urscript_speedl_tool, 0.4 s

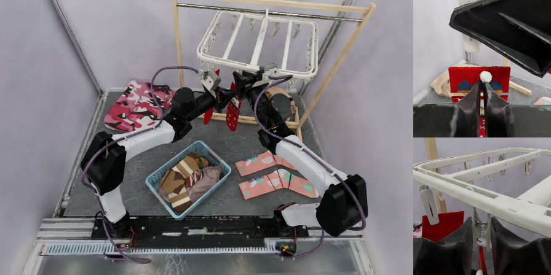R 118 468 589, -39 -38 84, 91 0 42, 19. L 106 540 575, 83 -23 51, 52 -1 -86, 2. Camera 891, 2 82 57, 100 -2 0

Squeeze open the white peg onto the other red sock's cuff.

speedl(in_tool([0.000, 0.001, 0.002, 0.25, 0.00, 0.09]), a=5) # right
rq_move(255) # right
speedl(in_tool([0.019, -0.003, 0.004, 0.00, -0.01, 0.01]), a=5) # left
rq_move(255) # left
